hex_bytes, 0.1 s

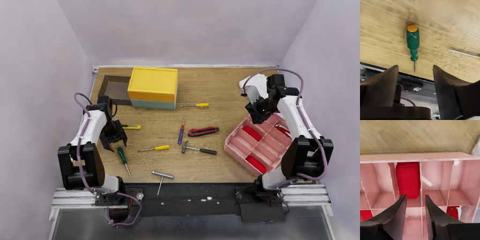R 345 823 479, -23 93 29, 70 -5 72, 28. L -280 879 370, -1 100 2, 88 0 47, 52. Camera 961, 0 87 50, 100 0 0

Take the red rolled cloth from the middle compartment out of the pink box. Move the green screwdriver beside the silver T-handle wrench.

7EC80381C8067F9801A9A80080080080080080063D
